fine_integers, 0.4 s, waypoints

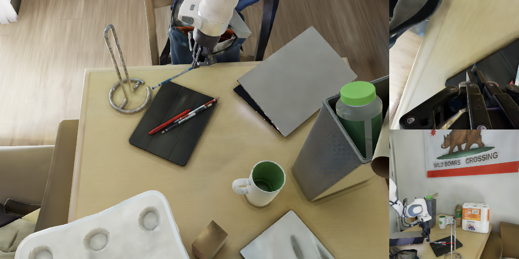R 613 25 108, 5 -21 -98, 81 58 -9, 6. Camera 1281 112 974, -45 -6 -89, -14 99 0
61342,2518,10758,13616,26637,-2539,596

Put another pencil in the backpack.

51827,4789,15851,17816,26217,-3606,7
